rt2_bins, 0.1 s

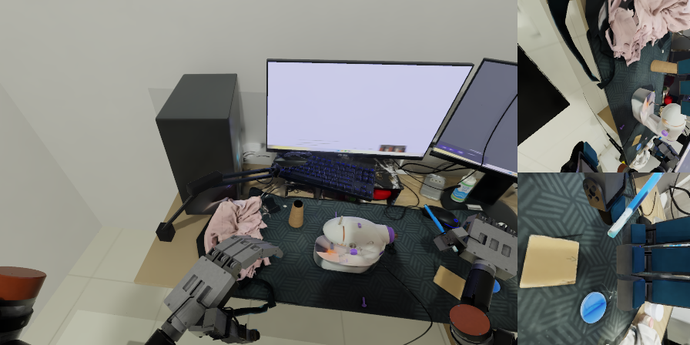R 544 -571 84, 24 -4 -97, -26 96 -11, 0, tips -97 -74 130, -85 -89 119, -50 -87 89, -26 -103 86. L 344 23 155, 0 -42 -91, 99 -10 5, 145, tips -105 36 147, -158 206 126, -127 222 126, -95 235 127. Base. Camera 128 1 744, 75 1 -66, 0 -100 -1

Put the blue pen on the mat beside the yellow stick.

0 141 142 129 121 128 151 255 128 128 128 128 128 128 128 128 128 128 128 128 128 128 128 128 128 128 1 128 128 128 128 128 128 128 128 128 128 128 128 128 128 128
